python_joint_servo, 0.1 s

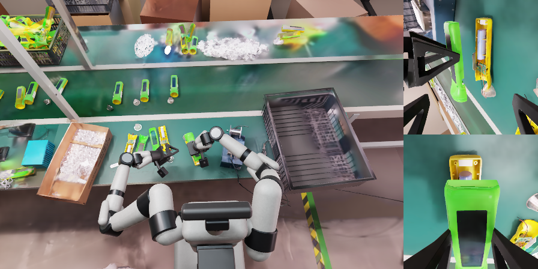R joints -31 15 -46 -92 -79 -58 -65, 437 67 97, 20 18 -96, -34 93 10, 40. L joints 10 55 6 -113 -63 -62 -12, 400 184 133, 33 -75 -56, -10 57 -82, 86. Camera -135 36 1303, 48 0 -87, -2 -100 -1
right.servo_j([-0.546, 0.260, -0.810, -1.603, -1.382, -1.016, -1.133])
right.gripper.move(0.040)
left.servo_j([0.167, 0.963, 0.096, -1.969, -1.102, -1.085, -0.211])
left.gripper.move(0.086)

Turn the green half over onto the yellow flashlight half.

right.servo_j([-0.545, 0.240, -0.826, -1.585, -1.420, -1.015, -1.142])
right.gripper.move(0.000)
left.servo_j([0.169, 0.970, 0.101, -1.976, -1.104, -1.074, -0.230])
left.gripper.move(0.088)
